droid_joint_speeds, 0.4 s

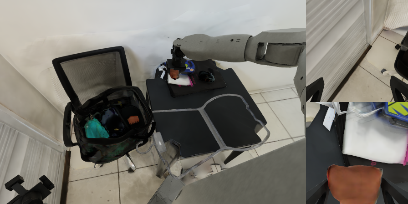R joints -31 -71 55 75 -139 -34 -54, 516 -621 132, 8 -11 -99, -72 -70 2, 67. L joints -6 9 -1 -98 0 41 1, 589 282 112, 77 6 -64, -4 -99 -14, 89. Torso joints -240. Base. Head -49 57. Camera 186 -6 838, 34 -42 -84, -76 -65 1

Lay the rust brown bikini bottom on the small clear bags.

[-0.05, 0.09, 0.00, -0.29, 0.01, -0.12, -0.04, 0.71, 0.00, 0.00, 0.00, 0.00, 0.00, 0.00, 0.00, 0.01, 0.000, 0.000, 0.000, 0.000, 0.00, 0.00]
